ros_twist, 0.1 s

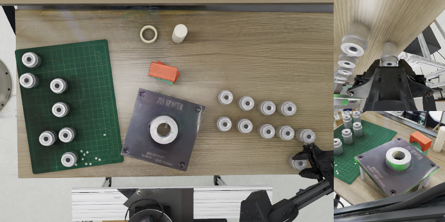R 142 -354 51, -21 46 -86, -91 -41 0, 33. Camera 311 2 866, -5 -5 -100, -1 -100 5

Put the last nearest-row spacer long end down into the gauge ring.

twist: {linear: {x: 0.035, y: 0.041, z: 0.094}, angular: {x: 0.07, y: 0.02, z: 0.02}}
gripper: {position: 0.000}
